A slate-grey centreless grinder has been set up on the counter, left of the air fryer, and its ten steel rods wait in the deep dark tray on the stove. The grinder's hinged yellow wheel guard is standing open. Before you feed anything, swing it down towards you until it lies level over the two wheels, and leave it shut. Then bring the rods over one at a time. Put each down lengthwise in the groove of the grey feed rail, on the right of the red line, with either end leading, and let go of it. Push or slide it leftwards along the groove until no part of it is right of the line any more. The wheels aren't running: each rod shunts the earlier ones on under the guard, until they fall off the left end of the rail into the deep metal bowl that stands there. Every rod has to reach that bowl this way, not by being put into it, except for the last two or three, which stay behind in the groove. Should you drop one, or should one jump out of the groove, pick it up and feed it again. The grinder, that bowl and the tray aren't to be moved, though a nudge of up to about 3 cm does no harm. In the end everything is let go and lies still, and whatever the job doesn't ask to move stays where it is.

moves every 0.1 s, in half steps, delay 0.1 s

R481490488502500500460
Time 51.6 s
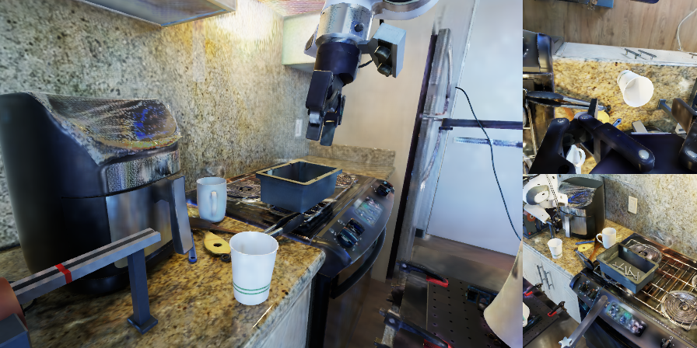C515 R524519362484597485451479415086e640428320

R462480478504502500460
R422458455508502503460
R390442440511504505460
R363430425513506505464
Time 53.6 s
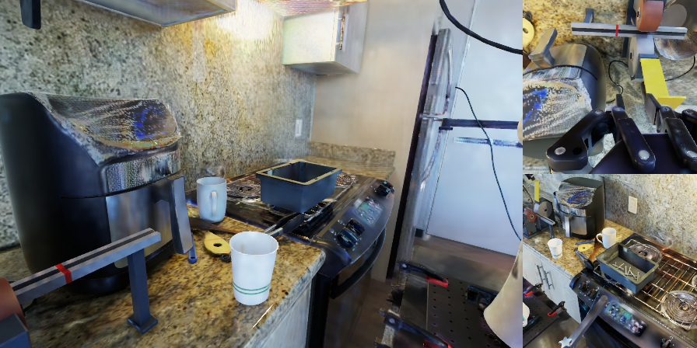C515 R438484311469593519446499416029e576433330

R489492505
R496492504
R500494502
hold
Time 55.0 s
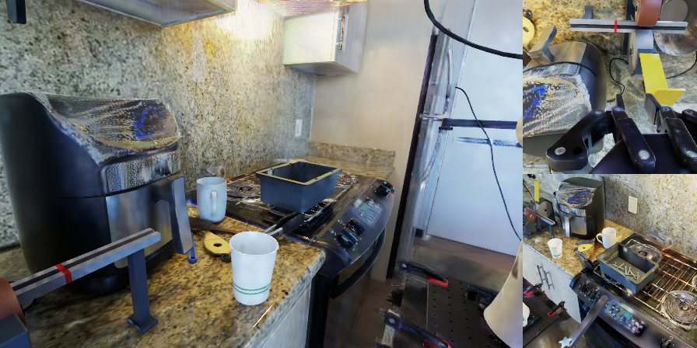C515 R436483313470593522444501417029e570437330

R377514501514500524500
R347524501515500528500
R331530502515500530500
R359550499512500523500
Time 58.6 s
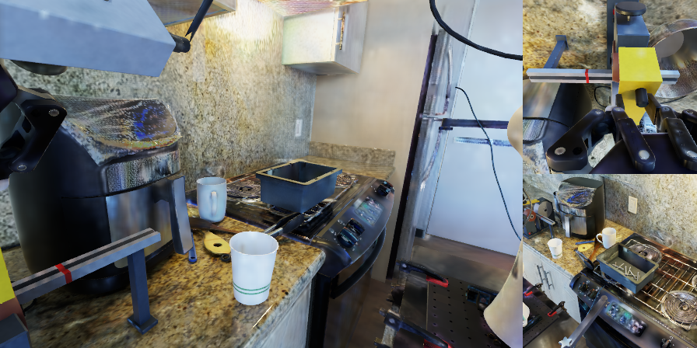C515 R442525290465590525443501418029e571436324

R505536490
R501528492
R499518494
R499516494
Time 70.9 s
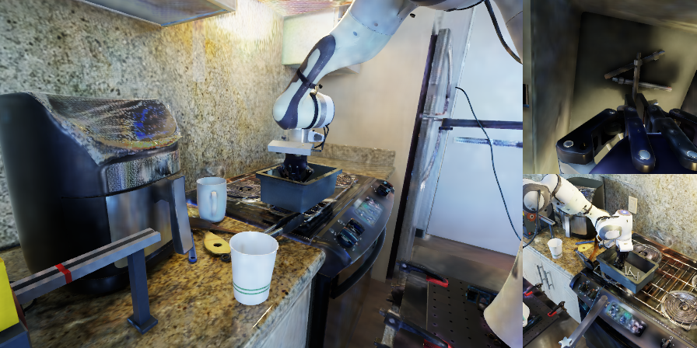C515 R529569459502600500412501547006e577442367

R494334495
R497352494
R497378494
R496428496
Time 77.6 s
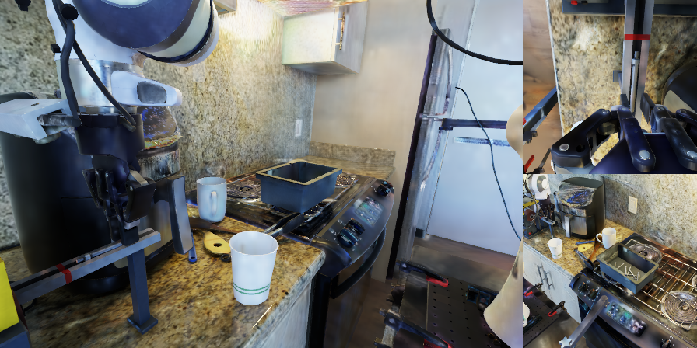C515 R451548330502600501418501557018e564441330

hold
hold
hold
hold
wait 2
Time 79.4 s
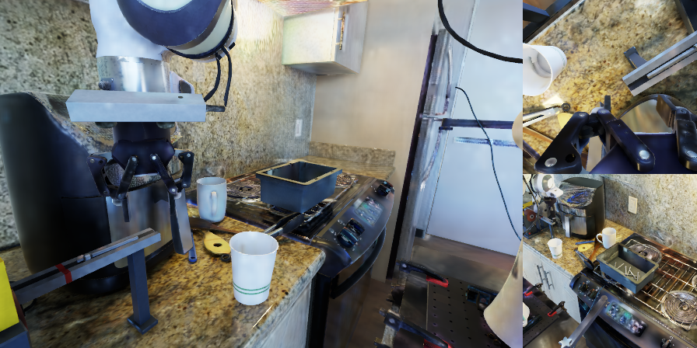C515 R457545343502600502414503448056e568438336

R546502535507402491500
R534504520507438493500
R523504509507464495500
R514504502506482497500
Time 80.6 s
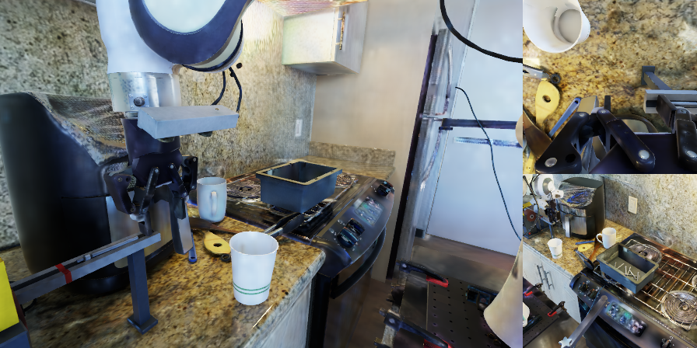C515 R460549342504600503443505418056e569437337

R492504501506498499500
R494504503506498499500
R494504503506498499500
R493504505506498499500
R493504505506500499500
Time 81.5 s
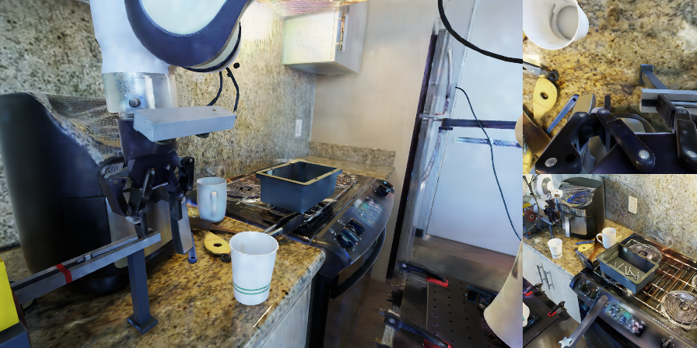C515 R459549341504600505444506417056e568438337

R499506506
R499506506
R499506506
R496508502
R494510499
R491512491
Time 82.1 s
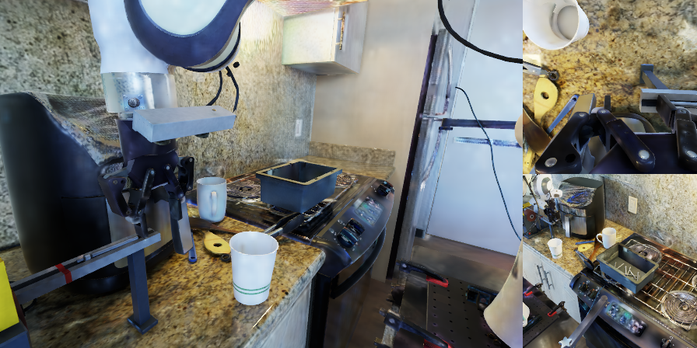C515 R459549341504600506444507417056e568438337

R488510485
R486510480
R486508476
R489508475
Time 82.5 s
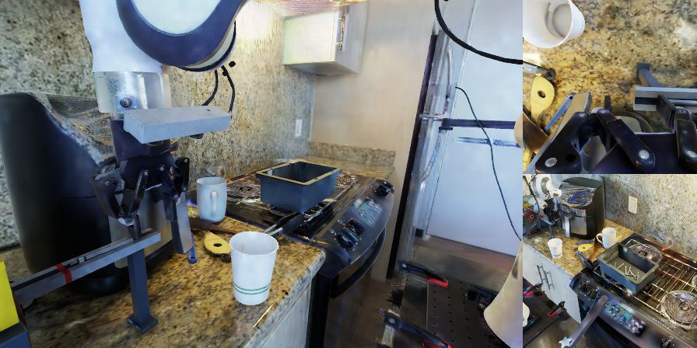C515 R457549339503600506444507417056e567439336

R489510473
R491510473
R491512473
R491514473
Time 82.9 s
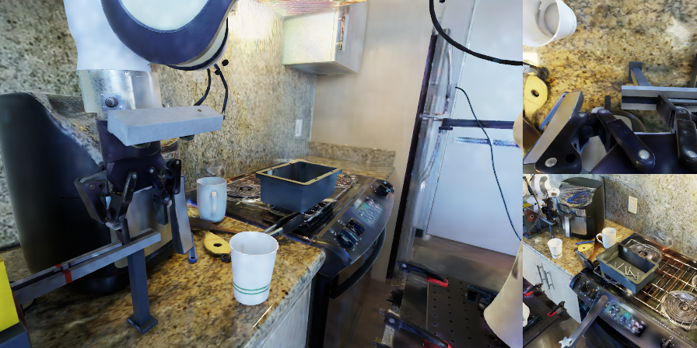C515 R454549336503600506444507418056e565440335

R491508471
R491508471
R489510471
R489510469
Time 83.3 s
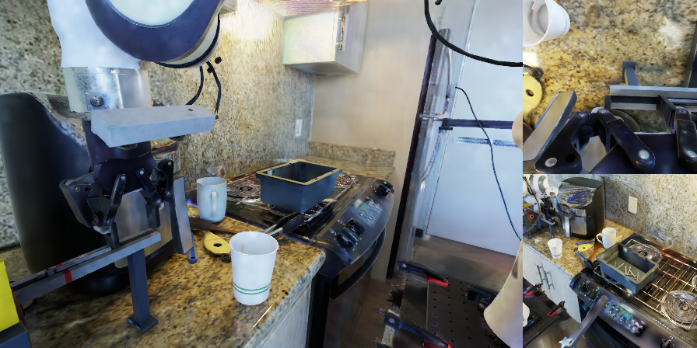C515 R452549333503600507444507418056e563441334

R487512468
R488514466
R487514468
R489518469
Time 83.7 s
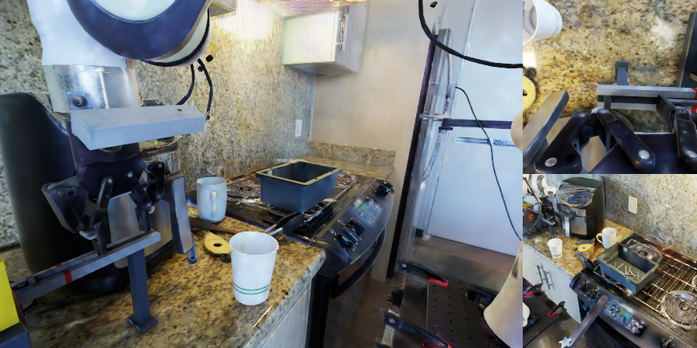C515 R450549329503600507444507418056e562443333

R489514469
R489516469
R488516466
R488518466
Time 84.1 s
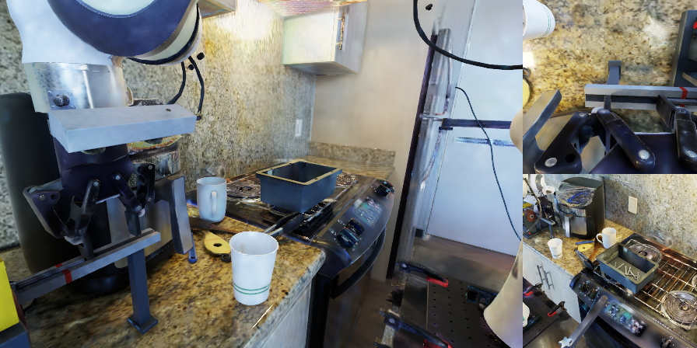C515 R448549326502600507444507418056e560444332

R488518466
R490522467
R491522469
R493524473
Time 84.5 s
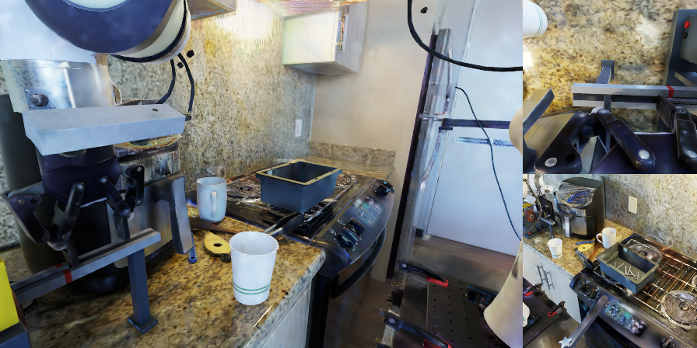C515 R445549323502600507444507418056e558446331

R495520473
R495522473
R495524471
R497524475
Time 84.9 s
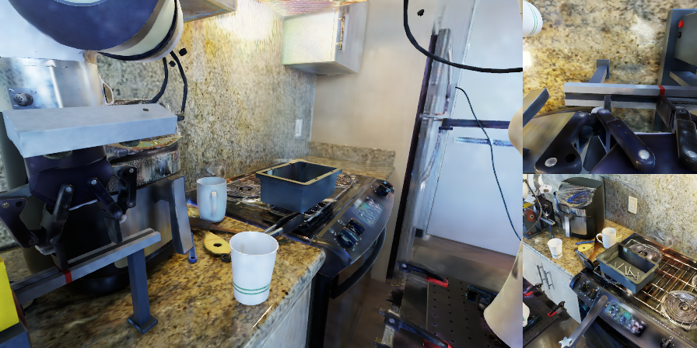C515 R444549321502600507444507418056e557447330

R500522480
R504518484
R504520484e488512499
R500500500500500500500
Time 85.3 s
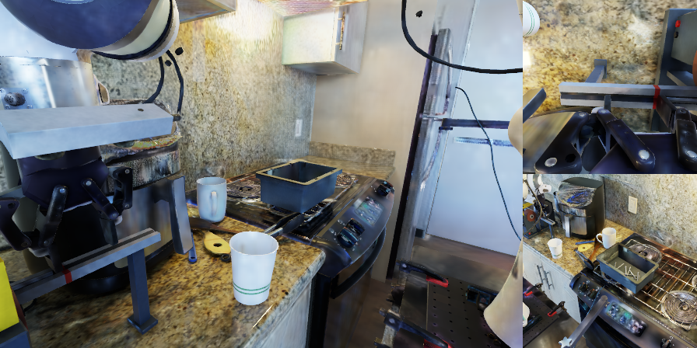C515 R443549320502600507444507418056e556448330

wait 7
R502484502
R504470504
R522446520
R538426538500498500500
R579424571498488498500
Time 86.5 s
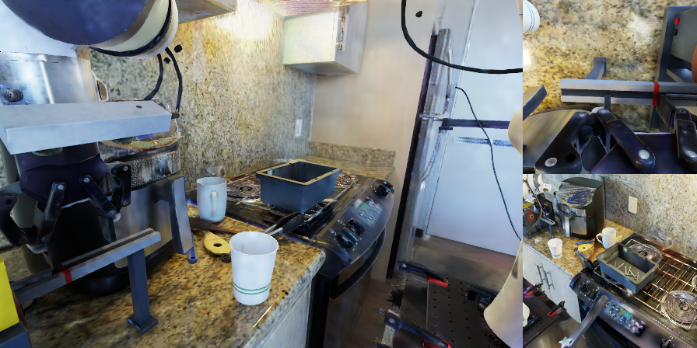C515 R443546322501600508443507418056e558446331

R616432595498478496500
R650448617496470496500
R670458623494468495500
R671466625492464499500
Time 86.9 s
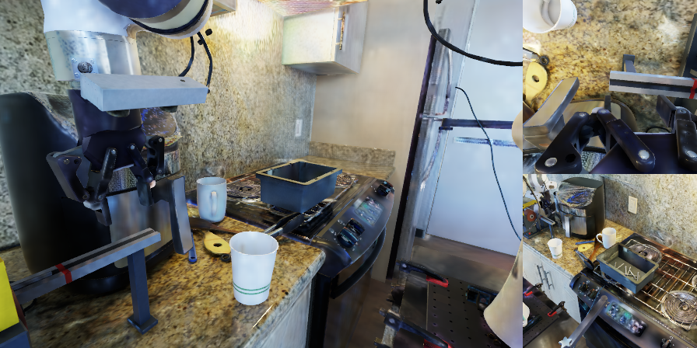C515 R455539339503600509452509413056e569438335

R669470627492464501500
R659474632492462501468
R650478635492462503468
R638480640492462503470
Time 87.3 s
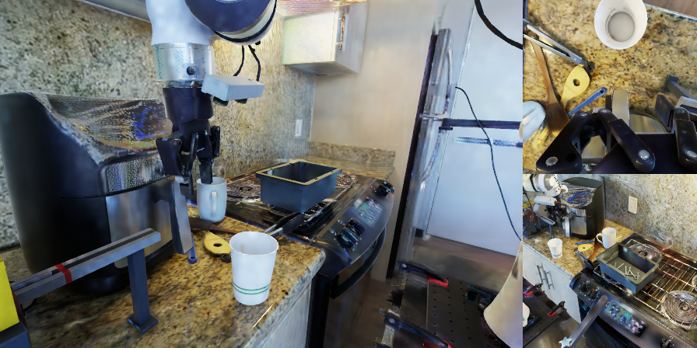C515 R476537362504600508468509406044e583430338

R627482643489462505479
R615484645489462505488
R605486646491460505500
R597488647491460505500
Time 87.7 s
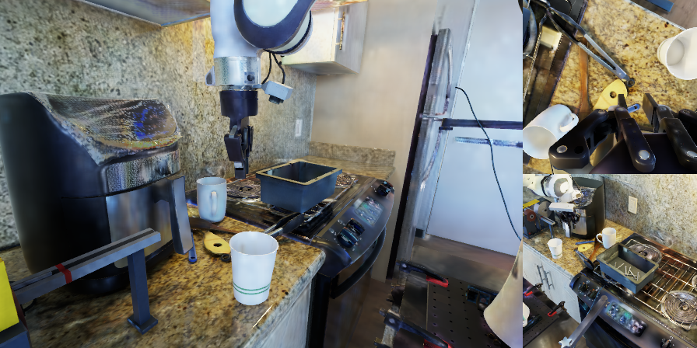C515 R493537387505600507486507401023e593427341

R593488645491460507500
R589488646491460507500
R586488648491460507500
R582488650491462507500
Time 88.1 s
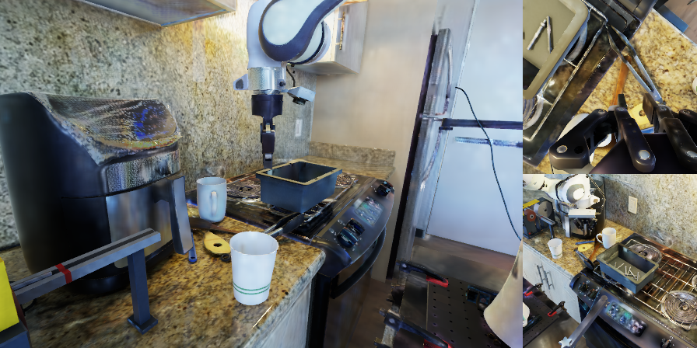C515 R507537412504600505504505400023e595427345

R574488653491462507500
R567490658493460507500
R565492664493460507500
R562494666493460505500
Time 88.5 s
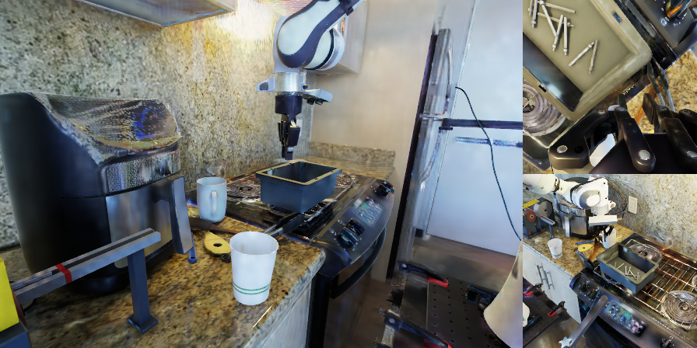C515 R521536436503600504522503403024e595428351

R562496666491460505500
R556494651492464503500
R549494638492466503500
R532492610494472503500
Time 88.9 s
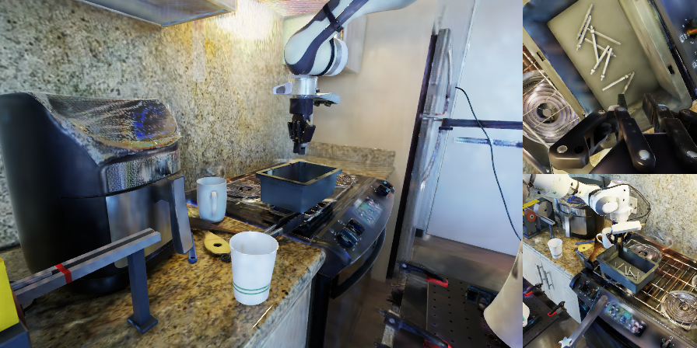C515 R533537459502600503538502408024e592432360

R521490587493478505500
R508490557493482505500
R502488540495486506500
R496486522495490506500
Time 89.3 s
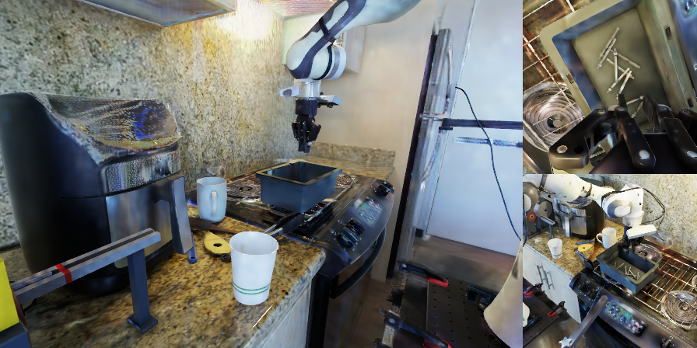C515 R538537471503600502546500411024e589436367

R493484509495494506500
R492484501495496508500
R492484499495496508500
R494484499495496508500
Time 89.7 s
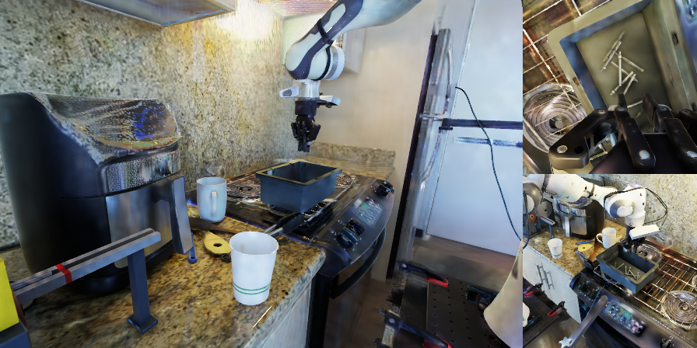C515 R537537472503600502547500412024e588437368

R494486499495496506500
R496486500497496506500
R498492500
R498496498
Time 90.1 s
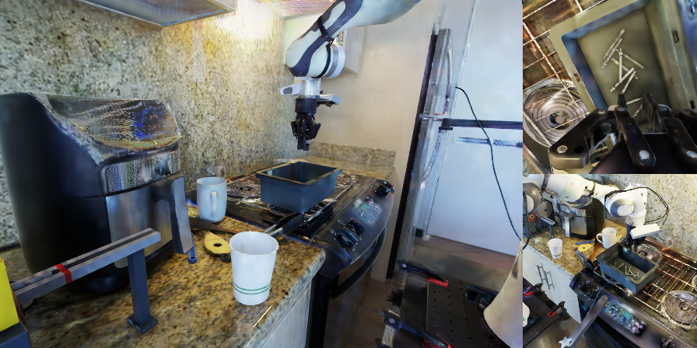C515 R537536472500600500548500412024e588437368

hold
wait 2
R510526505
R519552510
R526596517500498498500
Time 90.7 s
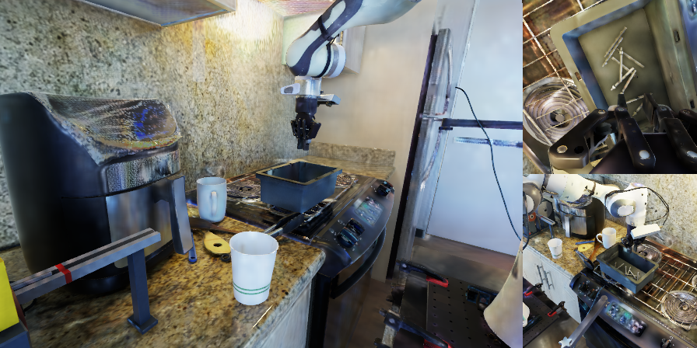C515 R537537472500600499549500413024e588438369

R530632523
R522646520
R513648513
R501626508
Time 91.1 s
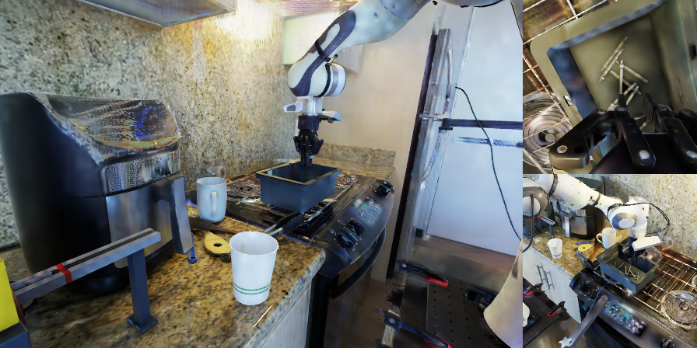C515 R542556474501600498549498413024e585442374

R496606504
R492572503
R494548503
R494530503
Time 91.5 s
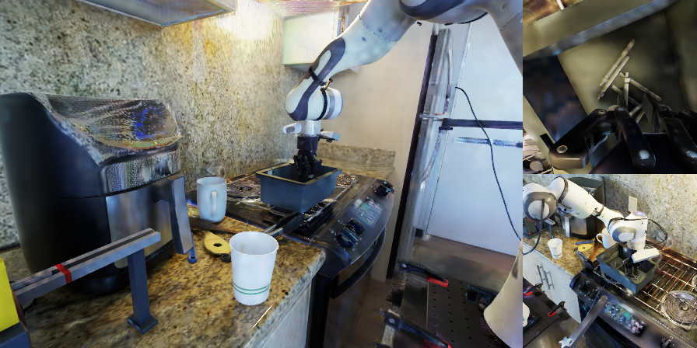C515 R542569474502600498549497413024e582447378

R494522501504500504500
R494522501
R494524499
R494528499
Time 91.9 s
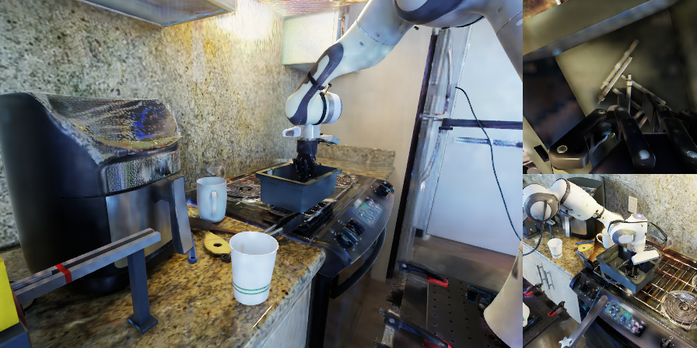C515 R542571475502600499549498413024e581448379

R496528500
R496522500
R496516500
R494510499
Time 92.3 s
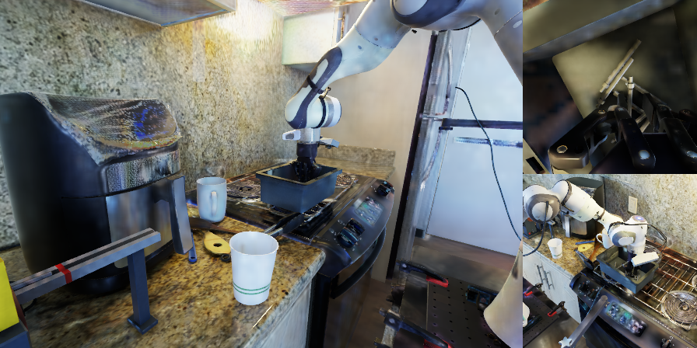C515 R542574475502600499549498413024e581449380

R494508499
R496506500
R498504498
hold
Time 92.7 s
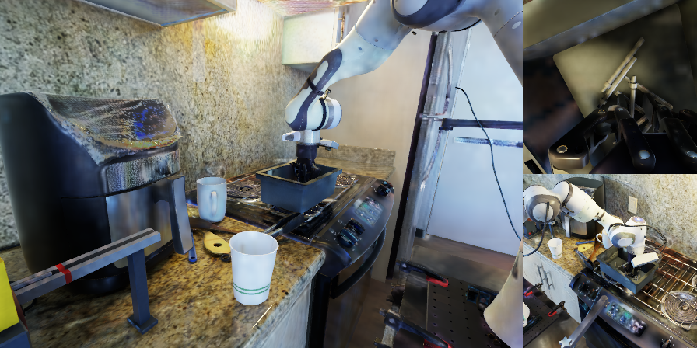C515 R541575475501600500549500413024e581449380

hold
hold
R502500496
R502500496500500500477
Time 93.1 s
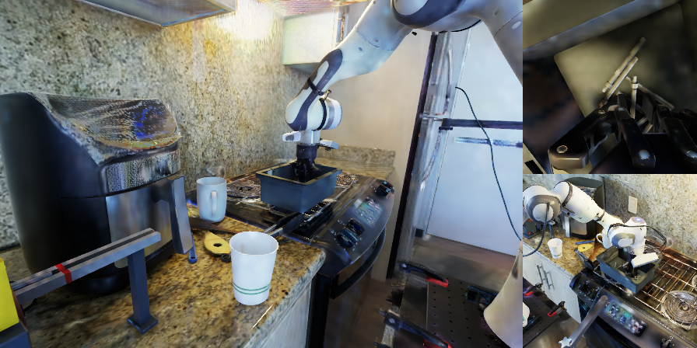C515 R541575475500600500549500413024e581449380

R502500496500500500477
R503500494498500500479
R503500492498500500488
R500502496498500500495
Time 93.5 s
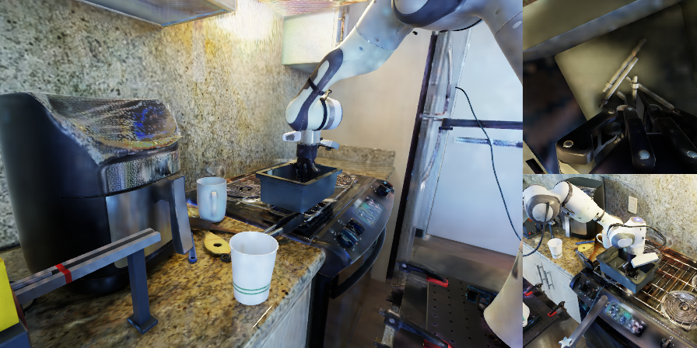C515 R541575475500600501549501413006e581449380

R500502496498500500495
R500500496498500500495
R500500496
R500500496
R500500496
R500500496
R502486496
R502470498
R500436498
R496404500
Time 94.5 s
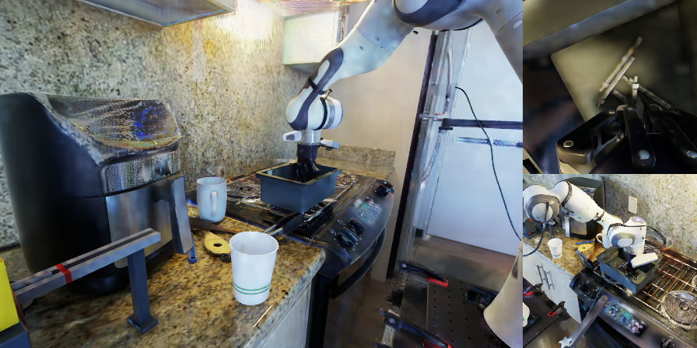C515 R541574474500600499549499413006e582447379

R478374478
R463358456
R452360438
R450370426506502497495
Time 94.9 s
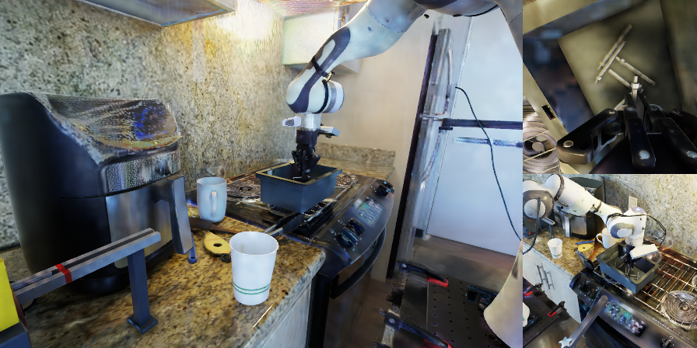C515 R536557469498600497551498414006e585442373

R461396435507504495495
R475418449507504495495
R493448475507506495495
R502470496507506495495
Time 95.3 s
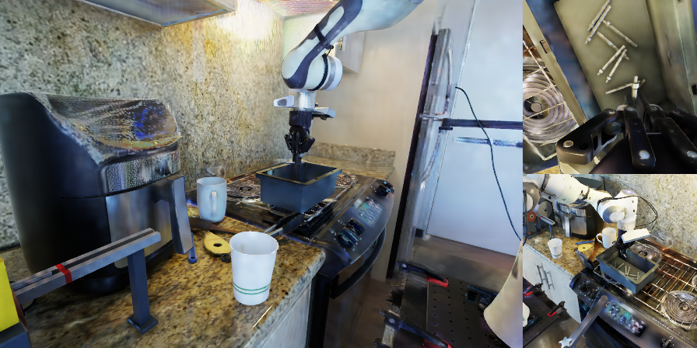C515 R530545458498600497552498414006e588435365

R509482509507506495495
R508488515507506495495
R506488515507506495495
R506486517509506495495
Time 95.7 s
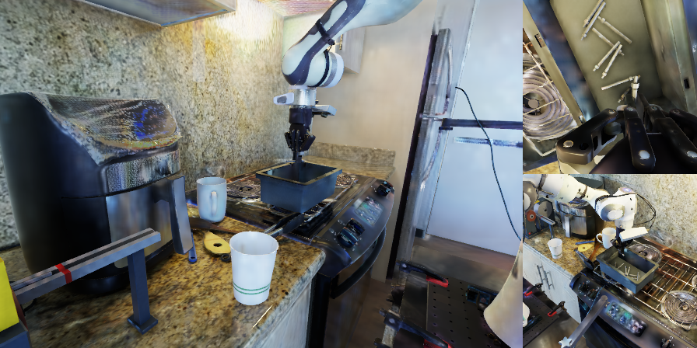C515 R530544457499600497551498414006e589434364

R502486516506504497495
R498486514
R497490510
R497496508
